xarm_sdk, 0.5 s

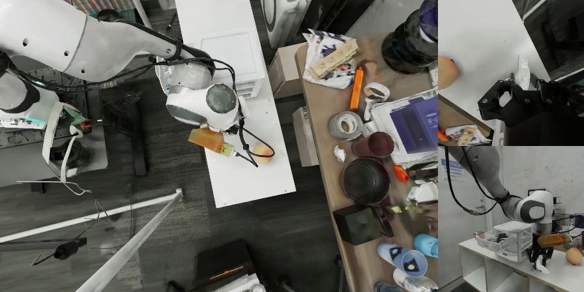R 651 -191 14, -3 2 -100, -84 54 3, 49. Camera 627 -370 860, 2 13 -99, 99 -15 0
arm.set_servo_cartesian([651.3, -191.1, 13.8, 178.3, -0.1, -122.8])
arm.set_gripper_position(476)

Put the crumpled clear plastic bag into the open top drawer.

arm.set_servo_cartesian([652.6, -190.7, 13.4, 179.7, 0.2, -123.8])
arm.set_gripper_position(0)
